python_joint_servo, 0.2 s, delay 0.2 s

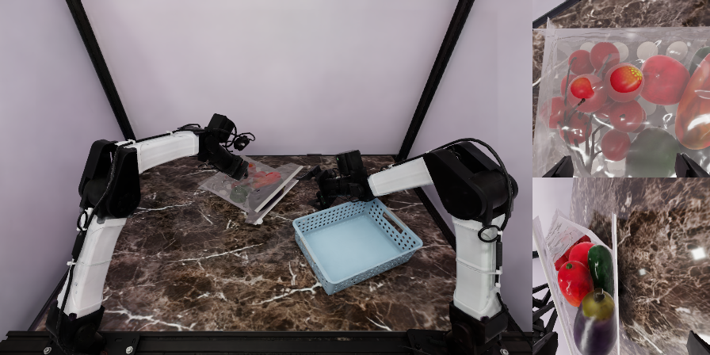R joints 28 118 67 13 -26 73, 449 -116 73, 48 70 -54, -33 -42 -84, 94. L joints -29 131 114 -39 3 6, 509 119 107, 46 -30 -83, -57 -82 -2, 73. Camera -180 8 658, 77 1 -64, 0 -100 -1
right.servo_j([0.497, 2.052, 1.174, 0.230, -0.457, 1.277])
right.gripper.move(0.094)
left.servo_j([-0.498, 2.283, 1.988, -0.680, 0.044, 0.105])
left.gripper.move(0.073)

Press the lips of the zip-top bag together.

right.servo_j([0.504, 2.056, 1.198, 0.289, -0.471, 1.285])
right.gripper.move(0.095)
left.servo_j([-0.503, 2.302, 1.974, -0.745, 0.053, 0.110])
